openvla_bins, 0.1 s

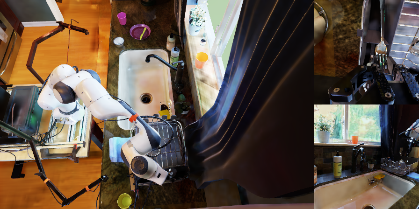R -1 364 1077, 20 40 90, -21 -87 44, 26. Camera 1303, 1 -45 -89

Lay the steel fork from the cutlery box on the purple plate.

128 128 128 128 128 128 1
